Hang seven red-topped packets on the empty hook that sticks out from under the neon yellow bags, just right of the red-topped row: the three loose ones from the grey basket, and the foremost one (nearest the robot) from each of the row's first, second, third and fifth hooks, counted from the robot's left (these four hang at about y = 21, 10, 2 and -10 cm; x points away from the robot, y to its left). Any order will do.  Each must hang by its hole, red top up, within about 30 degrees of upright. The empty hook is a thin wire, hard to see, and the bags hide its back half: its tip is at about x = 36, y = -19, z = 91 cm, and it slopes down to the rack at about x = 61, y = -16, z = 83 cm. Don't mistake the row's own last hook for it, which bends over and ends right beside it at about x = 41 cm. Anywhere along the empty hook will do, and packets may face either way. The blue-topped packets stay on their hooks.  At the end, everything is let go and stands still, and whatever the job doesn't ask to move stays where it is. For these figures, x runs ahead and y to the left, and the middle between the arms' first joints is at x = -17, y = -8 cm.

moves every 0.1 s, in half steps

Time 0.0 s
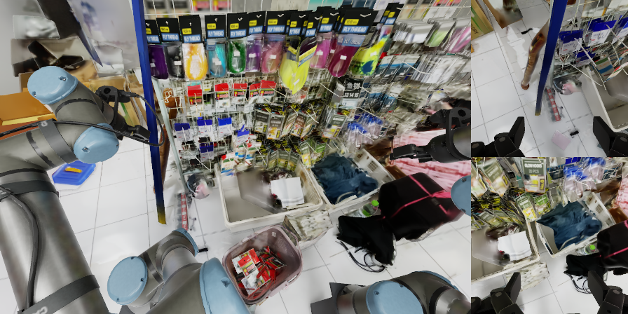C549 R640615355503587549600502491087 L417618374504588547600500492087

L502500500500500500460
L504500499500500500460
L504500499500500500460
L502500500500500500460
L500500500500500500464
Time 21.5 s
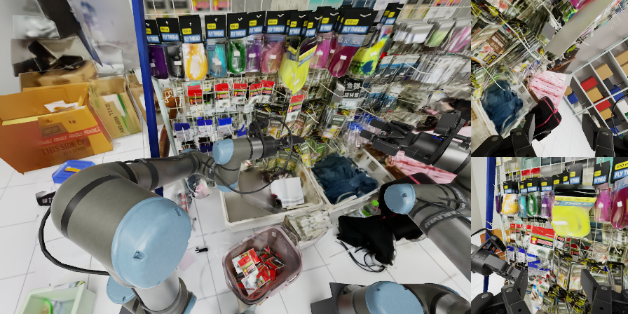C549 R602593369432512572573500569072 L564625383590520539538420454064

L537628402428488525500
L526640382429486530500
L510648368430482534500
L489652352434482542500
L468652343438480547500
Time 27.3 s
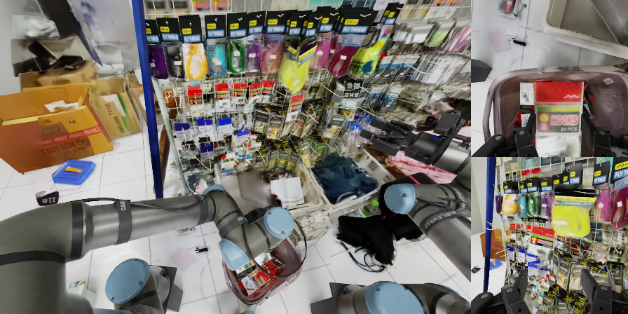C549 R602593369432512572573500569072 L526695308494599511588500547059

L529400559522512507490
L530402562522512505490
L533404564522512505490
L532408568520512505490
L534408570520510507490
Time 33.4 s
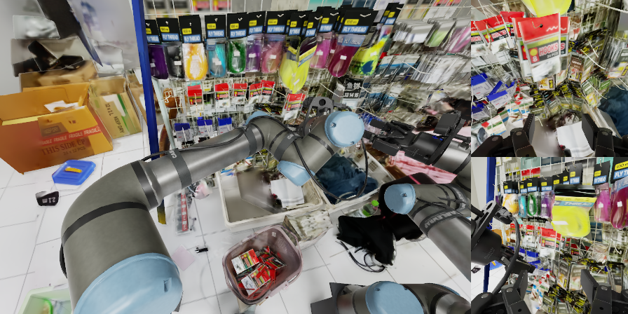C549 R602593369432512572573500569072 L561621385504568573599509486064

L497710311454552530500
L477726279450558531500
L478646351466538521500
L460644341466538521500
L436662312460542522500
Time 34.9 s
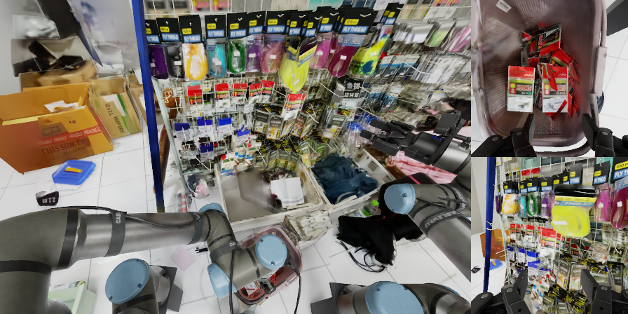C549 R602593369432512572573500569072 L525703287501600501552500415064

hold
hold
hold
L500500498498500500460
L500500498498500500460
L500500500500500500460
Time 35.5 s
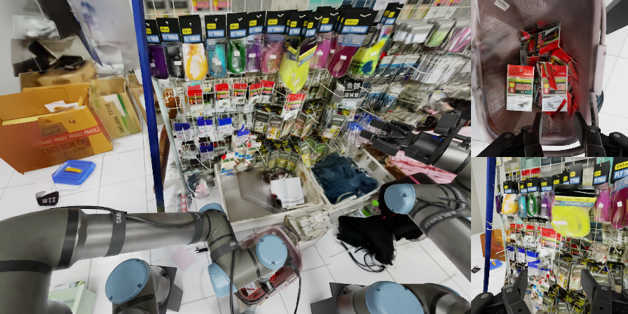C549 R602593369432512572573500569072 L525703286500600500552500415037

L500500502500500500460
L500500502500498500470
L498500499500500500480
L500500500500500500495
hold
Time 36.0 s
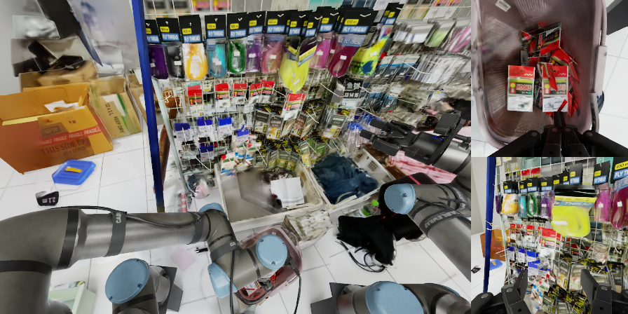C549 R602593369432512572573500569072 L525703286500600500552500415000

hold
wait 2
L506514499496500499500
L518552491486498493500
L533596483474498486500
L537624474464498480500
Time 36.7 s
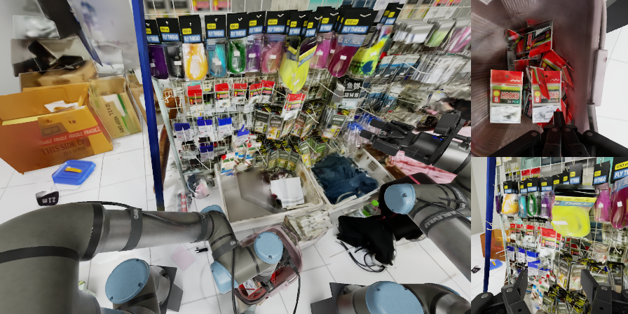C549 R602593369432512572573500569072 L529714285506599489553488416000

L534622473463500476500
L524600473467500477500
L513564480478500485500
L503528489490500492500
L499508496
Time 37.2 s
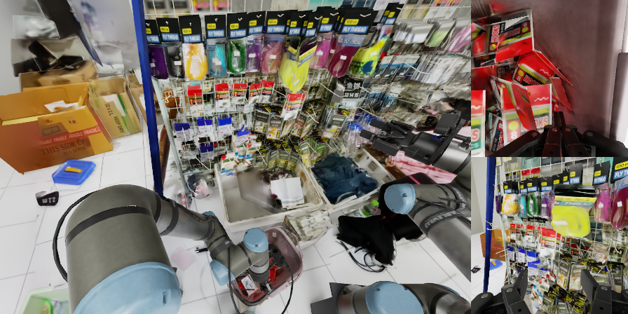C549 R602593369432512572573500569072 L534730280519594471550466420000

hold
hold
hold
L495502505
L488502518
L486502524
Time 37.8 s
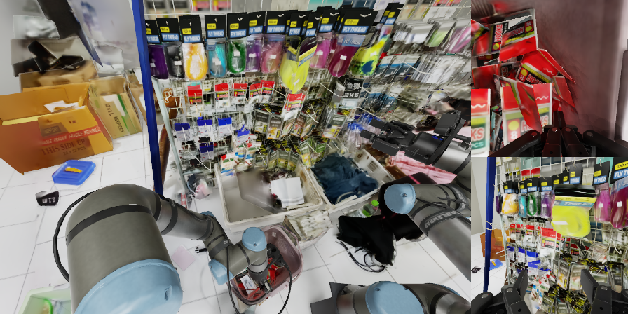C549 R602593369432512572573500569072 L533731281519594471550466420000

L490500517
L495500505
hold
hold
hold
hold
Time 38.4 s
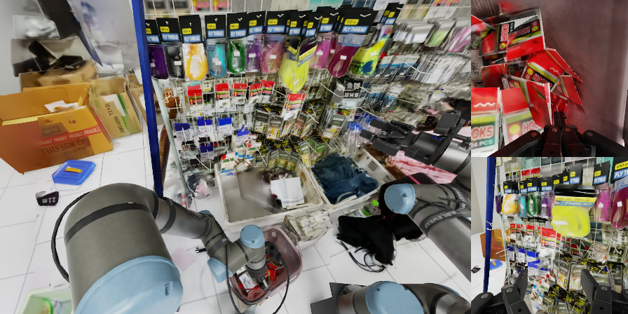C549 R602593369432512572573500569072 L531731283519594471550466420000

hold
hold
L503486497500500500540
L505472495500500500540
L499472504505500505540
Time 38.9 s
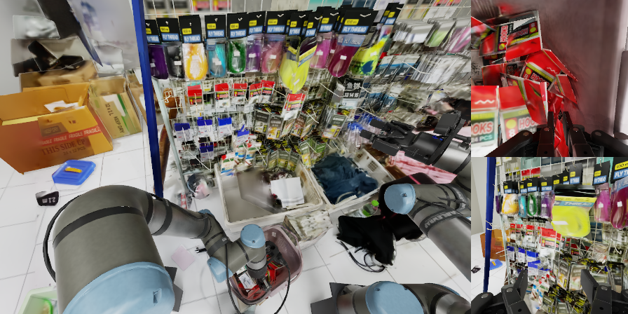C549 R602593369432512572573500569072 L531728283518594472550466420021

L491482515512500507540
L488492519515500511536
L490492517515500509524
L495494512510500506511
L490488519515500509500
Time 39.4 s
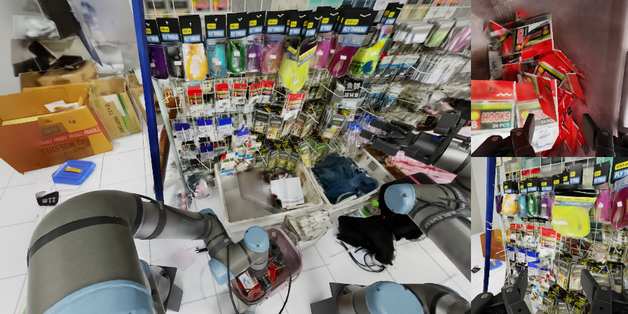C549 R602593369432512572573500569072 L529726287512597481552478417064

L484482527522500515500
L484470527532500519500
L488464519532500519500
L496474509519500512500
L499488504507500504500
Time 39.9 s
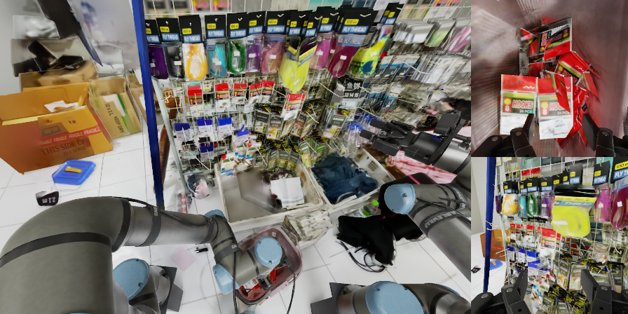C549 R602593369432512572573500569072 L526721291500600500553500415064

hold
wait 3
L500524500501498506500
L498570500505494513500
L496588499508492516500
L498558499506496509500
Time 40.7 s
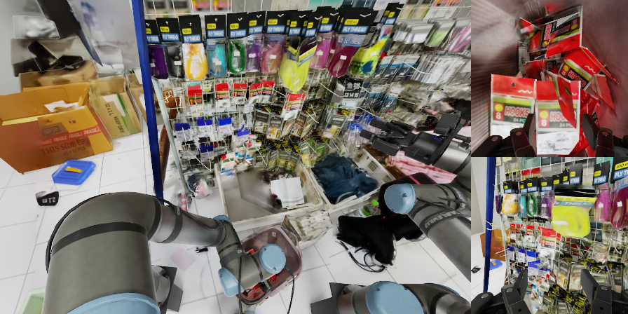C549 R602593369432512572573500569072 L525731291494600503556506417064

L500518500
hold
hold
hold
L500500500500500500485
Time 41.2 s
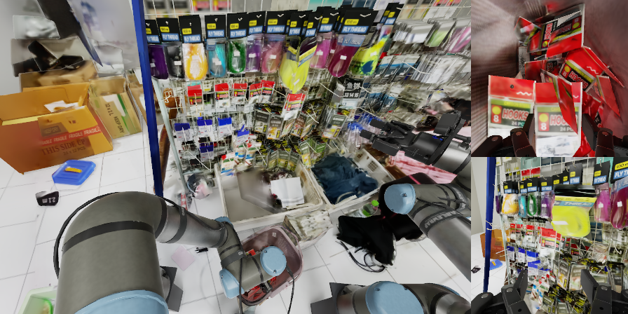C549 R602593369432512572573500569072 L526732291494600504555507417063

L500500500500500500485
L500500500500500500487
L500500500500500500491
L500500500500500500491
L500500500500500500491
L500488500
L500476500
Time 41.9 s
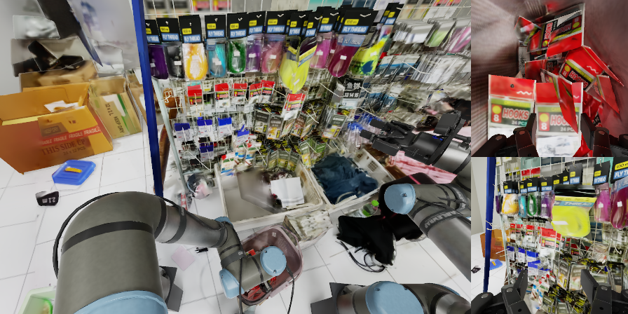C549 R602593369432512572573500569072 L525731291493600504555507417059

L503448505
L506428509
L511402520503496497490
L515390527505494497490
L521384542513488493490
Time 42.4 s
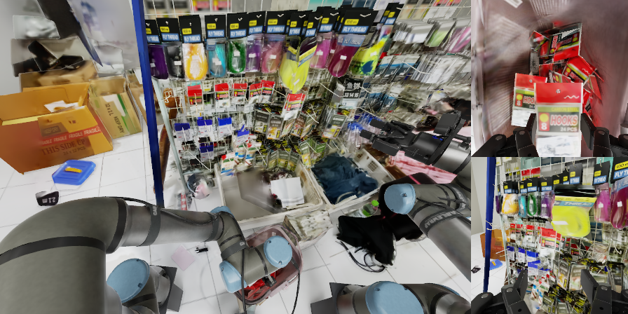C549 R602593369432512572573500569072 L527713295494600506558508419059

L523386548518484489490
L522390554521480486490
L525390558521480486490
L526394563520480489490
L529396565520480489490
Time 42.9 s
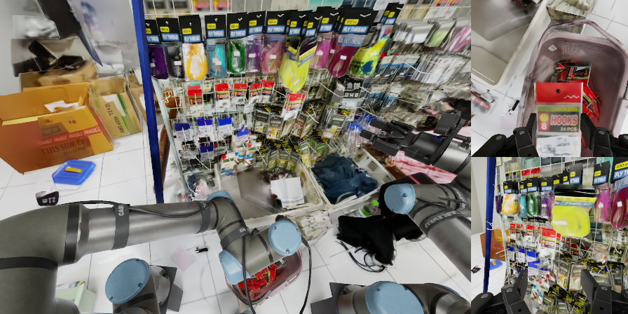C549 R602593369432512572573500569072 L532688307501598521570514430059

L528398569520478489490
L528400571521478486490
L529402575521480486490
L529404575521480486490
L530404577520480489490
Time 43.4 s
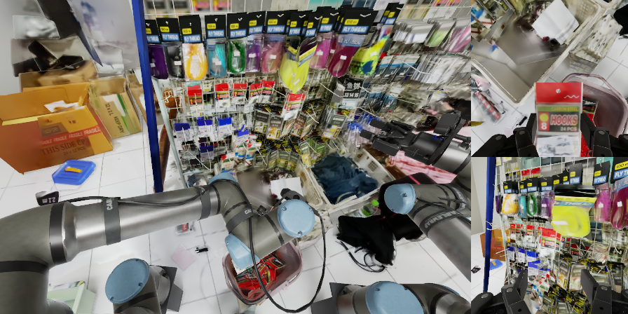C549 R602593369432512572573500569072 L539667324506593537582517445059

L530404579520480489490
L531410581520480489490
L529410581521480486490
L529412581521480486490
L529410581519480487490
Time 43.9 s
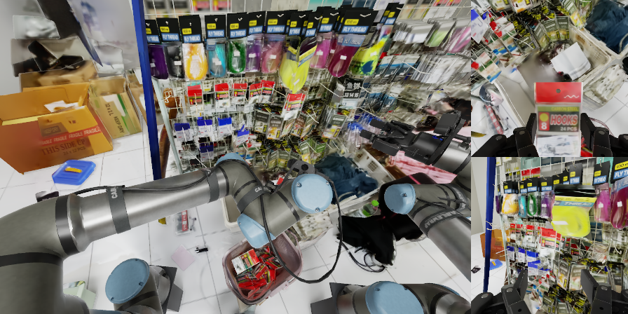C549 R602593369432512572573500569072 L546646342508585553591516461059

L529412583520480489490
L528412586520480489490
L528412586522480488490
L528410586521480486490
L526412584521480486490
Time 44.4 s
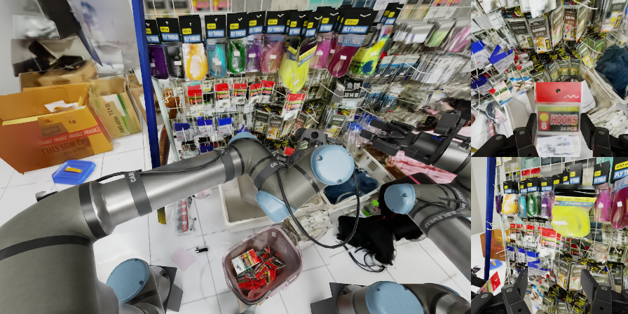C549 R602593369432512572573500569072 L552626361506574567597512479059

L524412585520480489490
L523412583520478489490
L521412583520478489490
L517410582519480487490
L515408583519480487490
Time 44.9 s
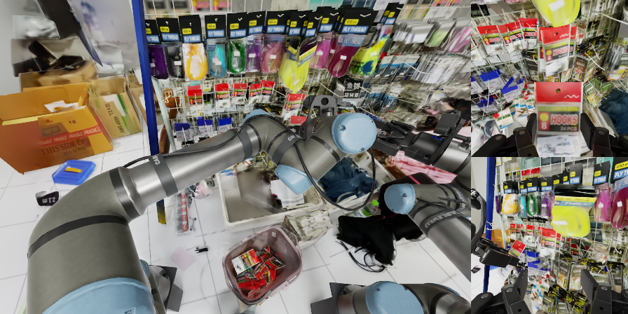C549 R602593369432512572573500569072 L557606381500563578600504496059

L511420567516484490490
L507434552513488493490
L502456531505494497490
L500470523
L501488510
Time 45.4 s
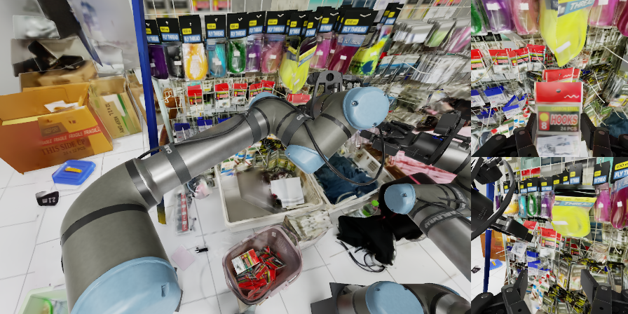C549 R602593369432512572573500569072 L558594390497557582600500503059

L501494504
hold
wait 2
L501512518
L502540555
L501554570
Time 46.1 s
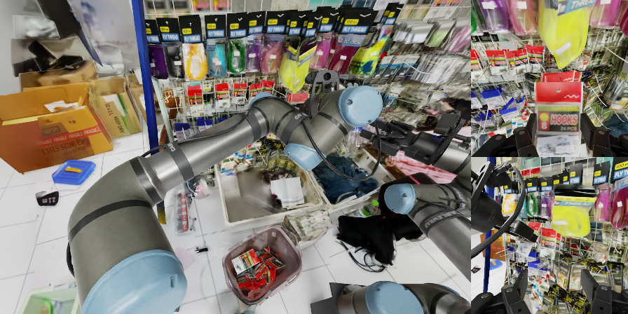C549 R602593369432512572573500569072 L558598396497557582600500503059

L500540548
L500514515
hold
hold
hold
L500502498500500500514
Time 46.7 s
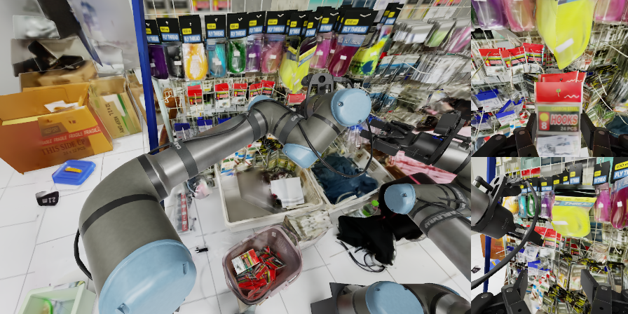C549 R602593369432512572573500569072 L558601400497557582600500503059

L500500498500500500505
L500500498500500500505
L500496498
L500496498
L500496498
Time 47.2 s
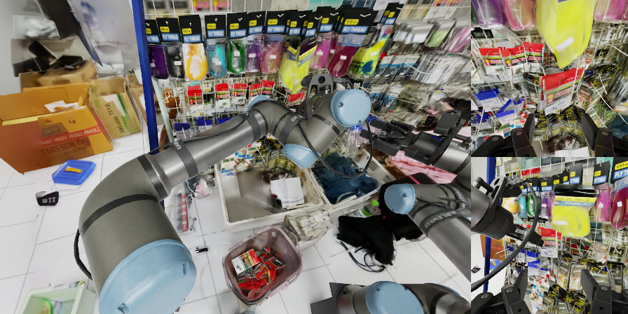C549 R602593369432512572573500569072 L558601400497557582600500503063

L500496498
L500496498
hold
hold
hold
L500510494497502503500
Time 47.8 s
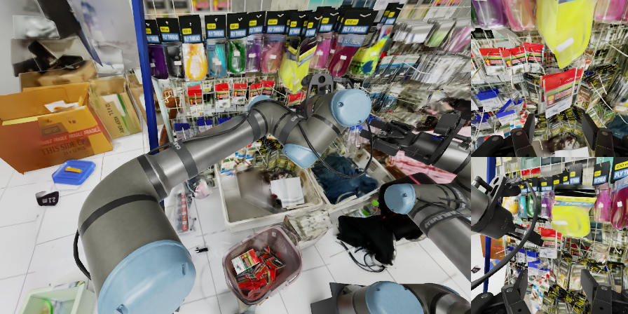C549 R602593369432512572573500569072 L558601399497557582600500503063

L499538480490510509500
L495582456482520517500
L488630429472532528500
L477664401465540534500
L464690373457550536500
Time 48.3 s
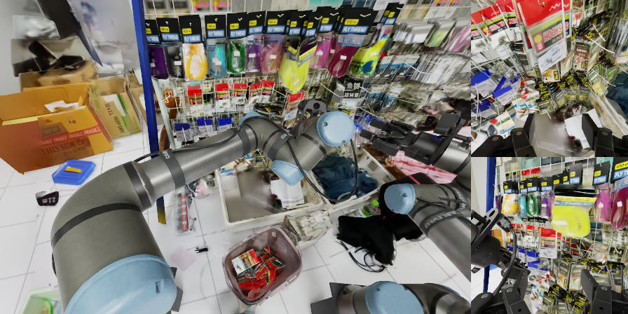C549 R602593369432512572573500569072 L555626385502572569597517480063

L446710346452554537500
L430718324449558536500
L416716307447560534500
L403708296447560528500
L394690294448556524500
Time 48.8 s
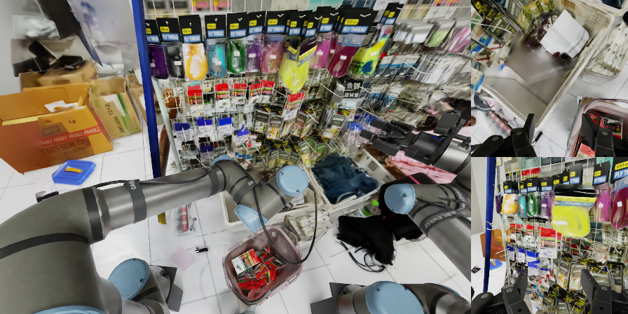C549 R602593369432512572573500569072 L537674343504594533570521432063

L389670299451550519500
L393644315456544513500
L406616342463536509500
L428584378470528505500
L456550425482518503500
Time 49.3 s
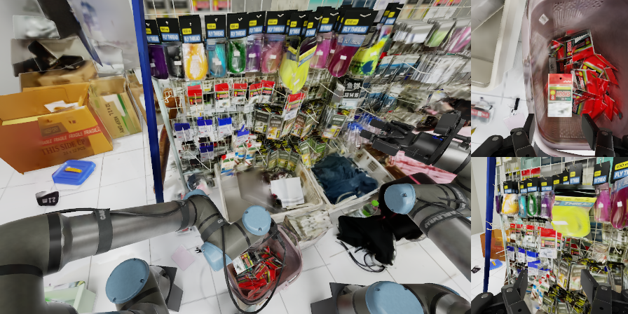C549 R602593369432512572573500569072 L516701306501600502545502411063

L479522466492508500500
L494508491
L498502500
hold
hold
L498502499
L500502498
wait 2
L500500500500500500460
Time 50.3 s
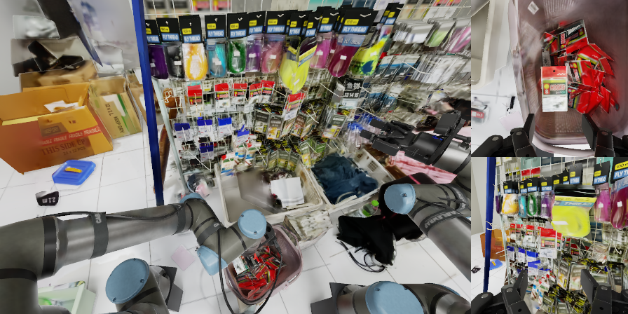C549 R602593369432512572573500569072 L515703304501600500543500410062

L500500500500500500460
L500500500500500500460
L500500500500500500460
L500500500500500500470
L500500500500500500480
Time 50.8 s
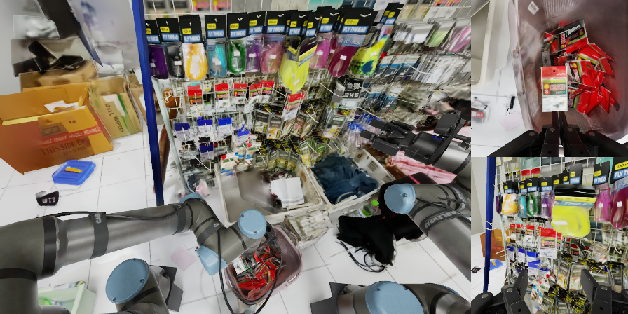C549 R602593369432512572573500569072 L515703304501600500543500410002

L500500500500500500495
hold
hold
L500514506503500503500
L502548522513498509500
L502590541525498516500
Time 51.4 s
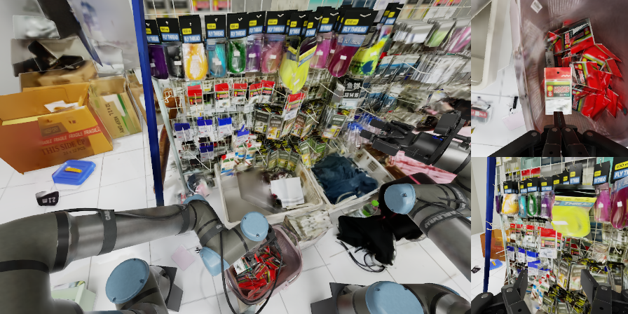C549 R602593369432512572573500569072 L515708306498600505544506410000

L500618548536498520500
L495620545540498521500
L492602533537498515500
L491566521525500510500
L494530510511500503500
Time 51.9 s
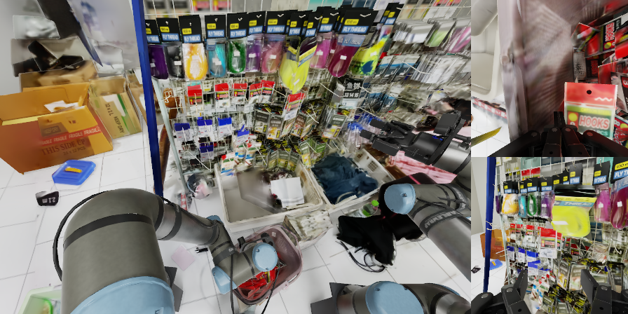C549 R602593369432512572573500569072 L514730314486594530542533416000

L499506502
hold
hold
hold
L504500493
L511502479
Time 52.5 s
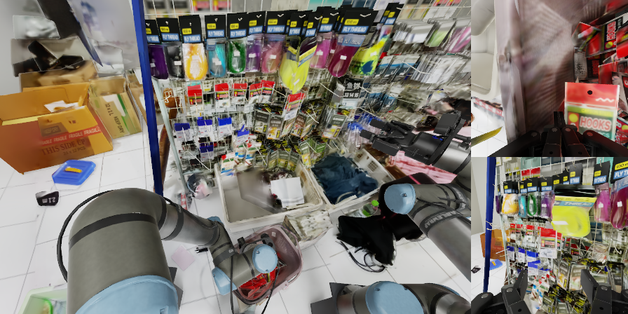C549 R602593369432512572573500569072 L514730314485594531542534416000

L515502471
L512502481
L505500495
hold
hold
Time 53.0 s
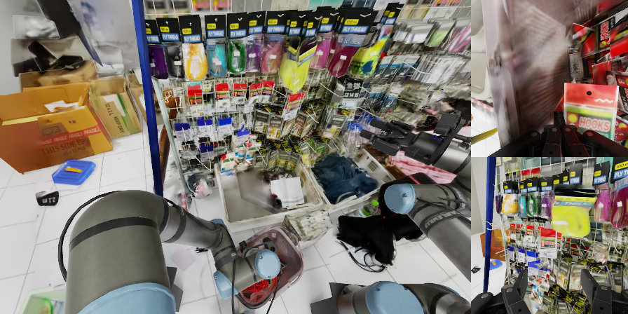C549 R602593369432512572573500569072 L515731310485594531542534416000

hold
L501486504500500500540
L500472506500500500540
L503472497493500498540
L509482485488500493540
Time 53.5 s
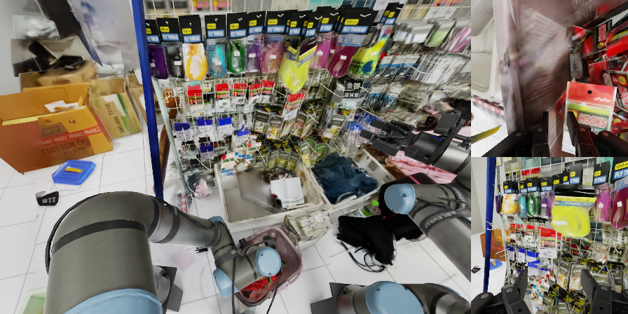C549 R602593369432512572573500569072 L516727310486595528542532415034

L512490481485500491536
L510492481485500491524
L505496488491500496511
L505494488491500496500
L505492488493500496500
